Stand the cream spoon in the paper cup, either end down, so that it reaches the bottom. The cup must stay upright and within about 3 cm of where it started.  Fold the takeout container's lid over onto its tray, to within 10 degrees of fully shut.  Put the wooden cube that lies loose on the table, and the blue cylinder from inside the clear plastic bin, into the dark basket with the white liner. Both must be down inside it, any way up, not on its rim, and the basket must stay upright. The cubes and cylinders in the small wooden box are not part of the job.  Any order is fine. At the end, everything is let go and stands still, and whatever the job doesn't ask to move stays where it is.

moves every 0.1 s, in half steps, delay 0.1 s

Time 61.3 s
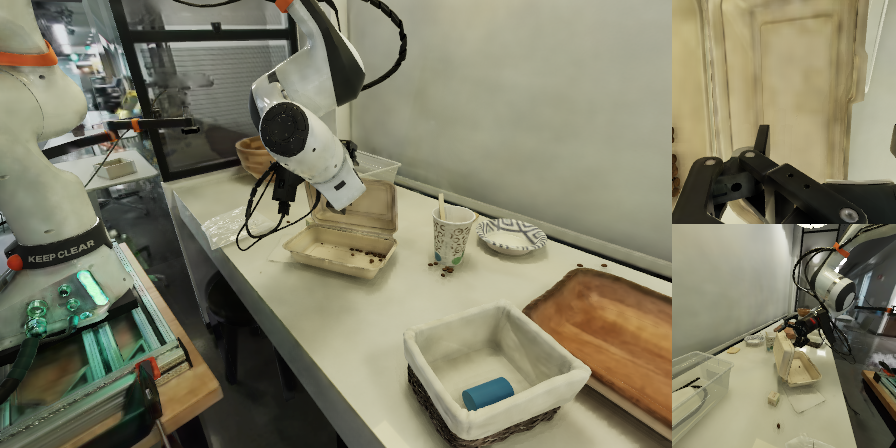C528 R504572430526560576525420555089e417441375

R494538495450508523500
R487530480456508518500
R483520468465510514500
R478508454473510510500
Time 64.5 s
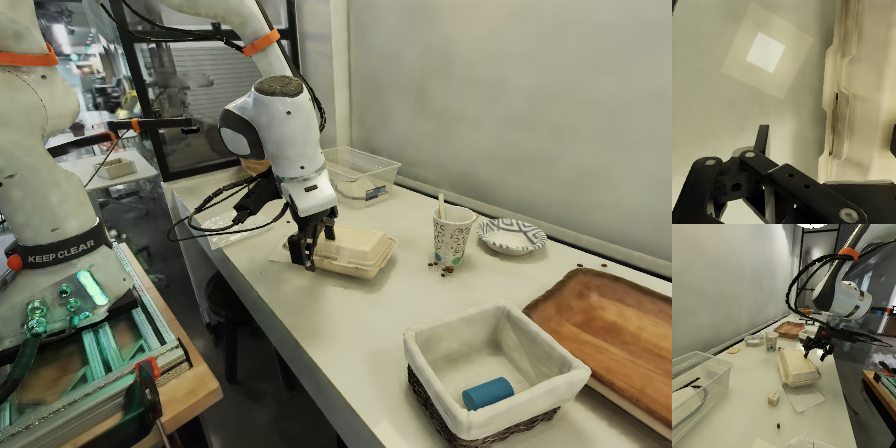C528 R486597394510597522542476587089e417441378

hold
R498500497
hold
hold
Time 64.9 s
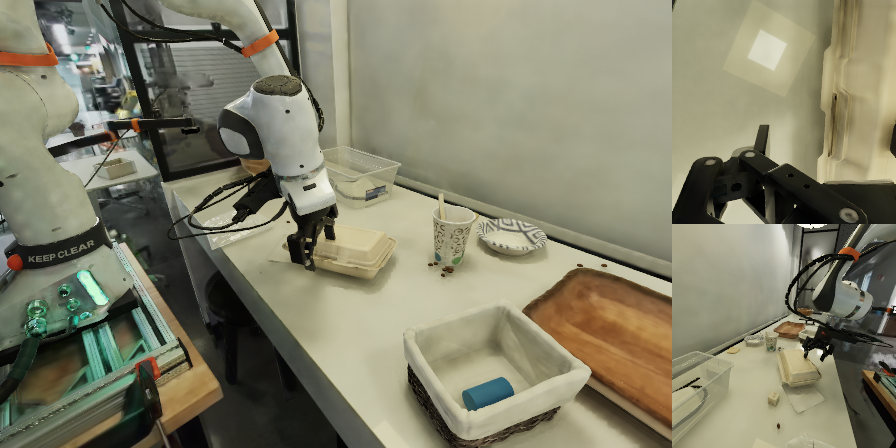C528 R486597393510597522543476587089e417441378

hold
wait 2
R498452504
R498406507
R490398537500510503469
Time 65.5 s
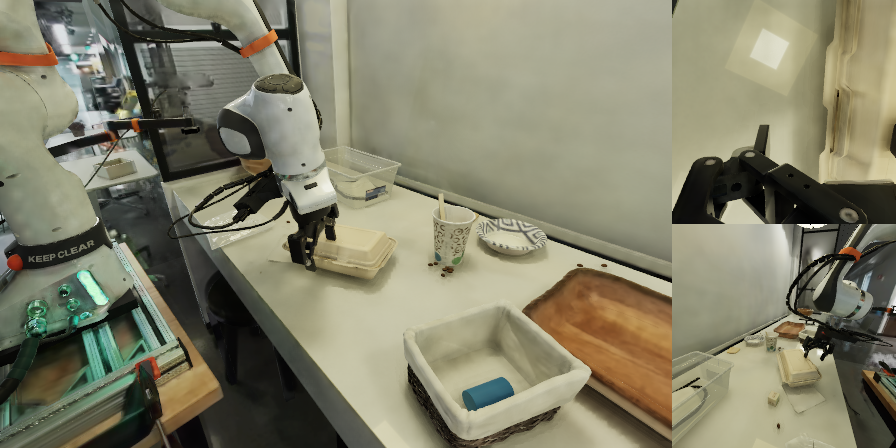C528 R487595393510598520543478588089e414440378

R479404566500518503469
R469426578499522506473
R465458586496524508483
R468478587494526509492
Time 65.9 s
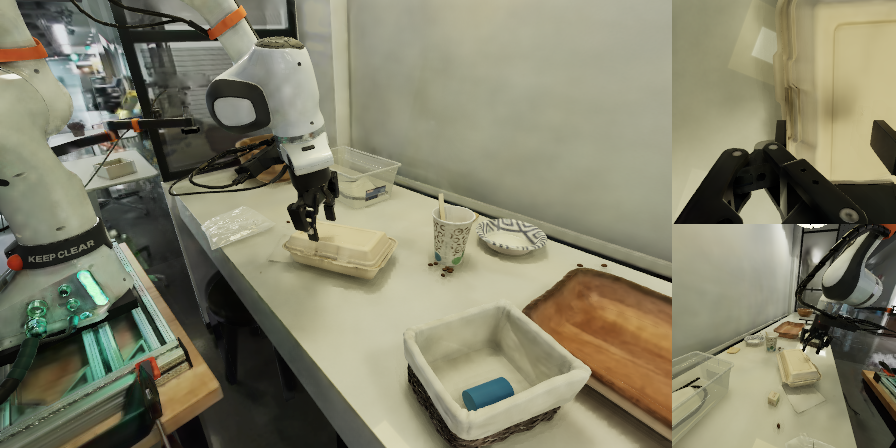C528 R486583403510598517551480584058e404436378

R471492592494526509500
R479496568496520508500
R483496568496520508500
R488498571494524509500
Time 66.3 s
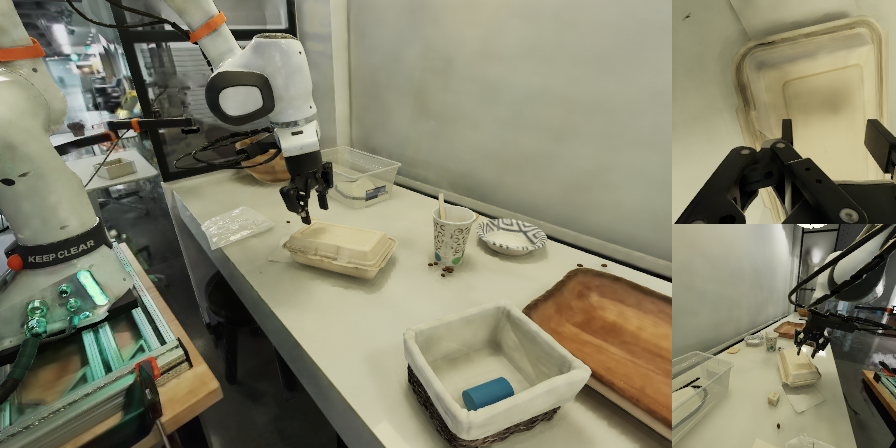C528 R482582415509599512561484578058e402435380

R489498586494526512500
R494500572496520511500
R496504578494520512500
R497506580491522512500
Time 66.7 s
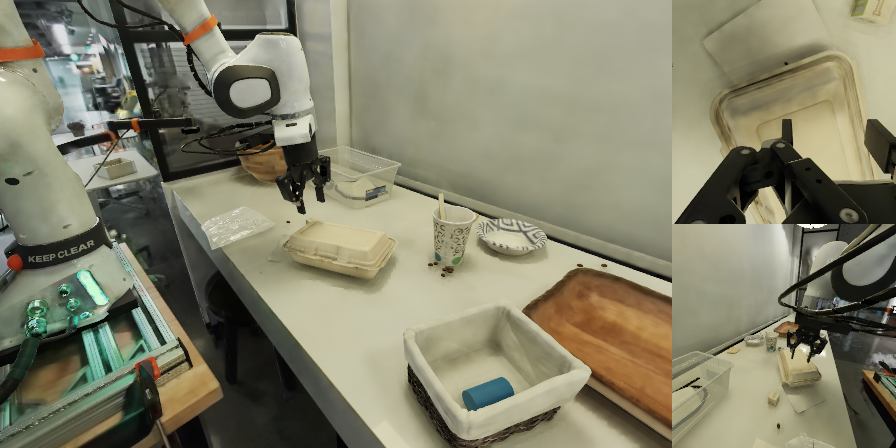C528 R480582426508599509570488571058e402436382

R496506591491526512500
R498506574493520510500
R496516575493520510500
R498526577491524512500
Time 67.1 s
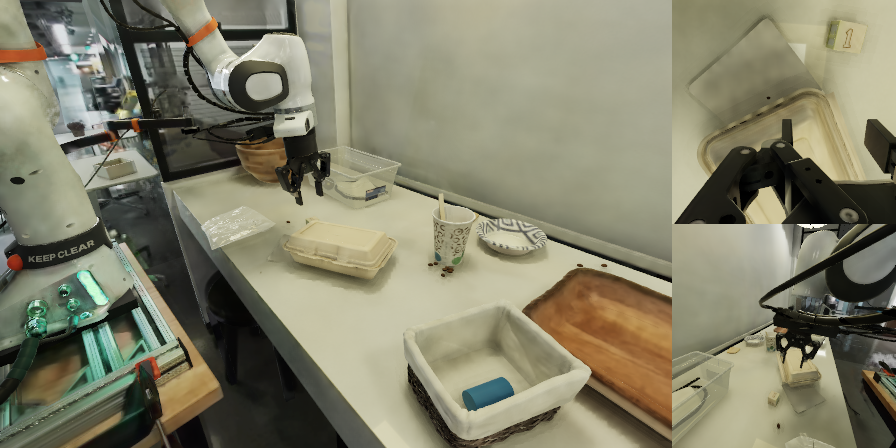C528 R478582437505600505578493562058e405437386

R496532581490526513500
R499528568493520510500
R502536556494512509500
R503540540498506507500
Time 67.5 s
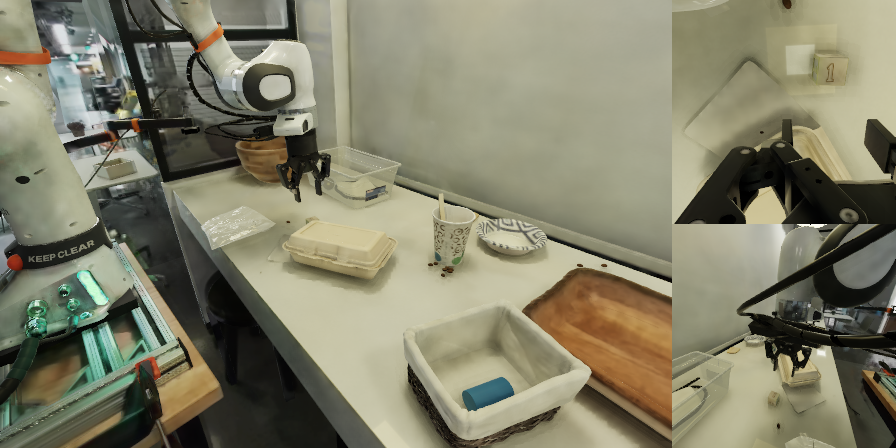C528 R476586447502600501584497554058e409440391

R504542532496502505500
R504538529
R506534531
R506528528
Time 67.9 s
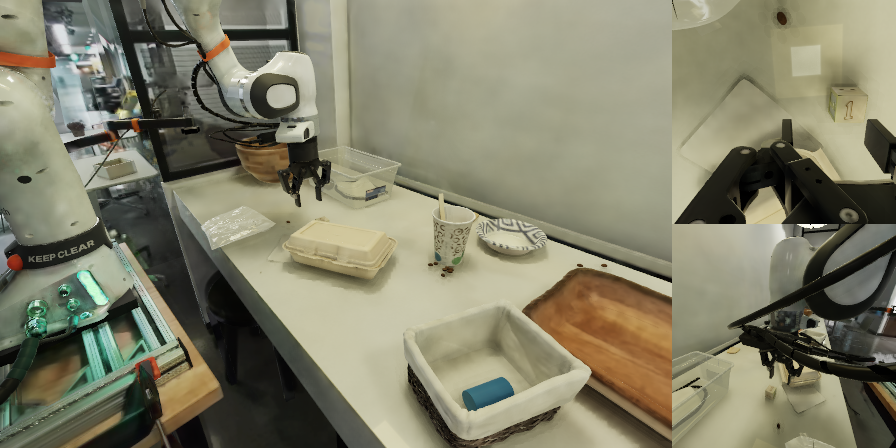C528 R475591449501600500585500553058e413443395

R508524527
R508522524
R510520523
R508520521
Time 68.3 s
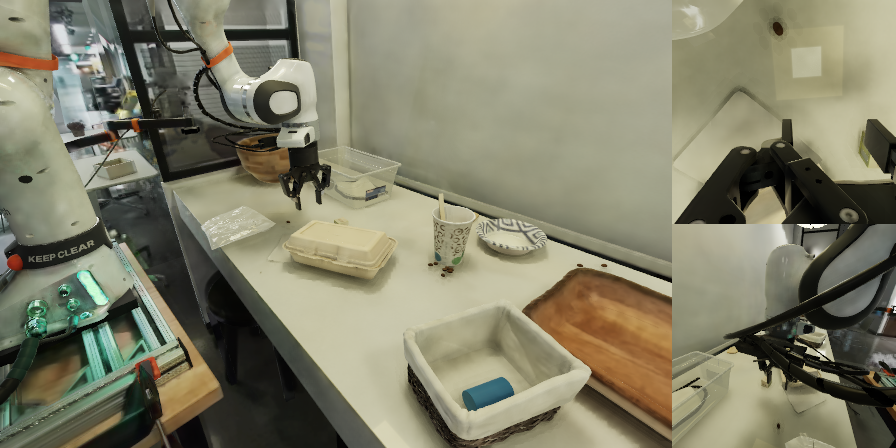C528 R475594452500600500585500553058e415445397

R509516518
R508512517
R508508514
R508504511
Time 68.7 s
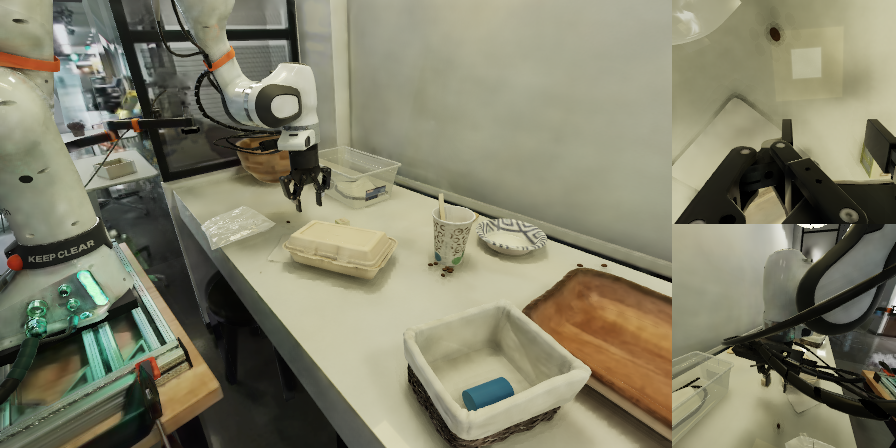C528 R475595453500600500585500553058e416446398

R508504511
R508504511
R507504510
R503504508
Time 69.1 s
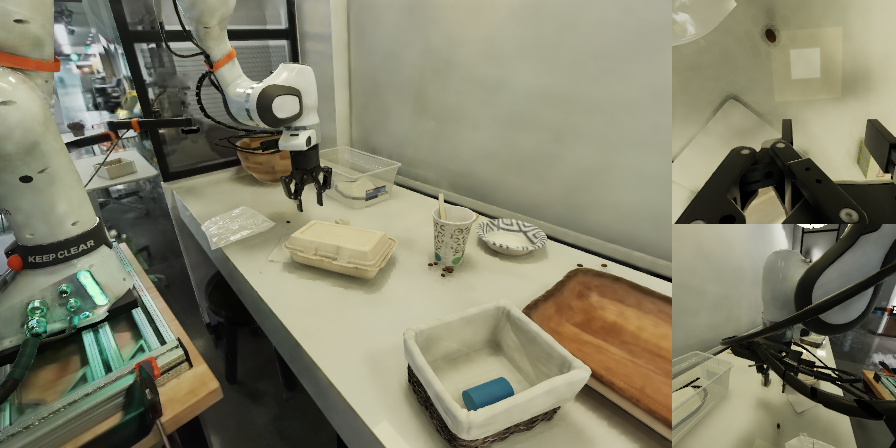C528 R476595453501600500585500553058e416446399

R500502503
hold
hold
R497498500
